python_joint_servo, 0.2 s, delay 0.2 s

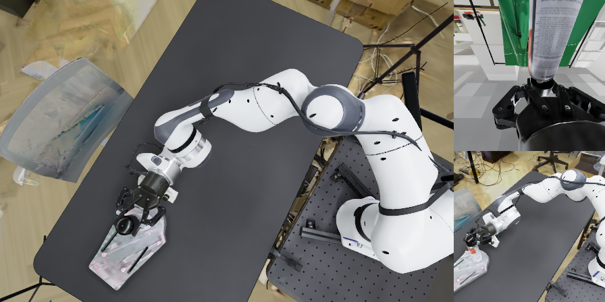R joints -32 79 56 -93 58 113 -144, 583 391 204, -10 94 33, -99 -11 1, 53. Camera 382 203 973, 11 -17 -98, -84 -55 0
arm.servo_j([-0.556, 1.382, 0.976, -1.629, 1.021, 1.968, -2.509])
arm.gripper.move(0.053)

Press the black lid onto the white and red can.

arm.servo_j([-0.518, 1.433, 0.947, -1.562, 1.017, 1.930, -2.524])
arm.gripper.move(0.013)
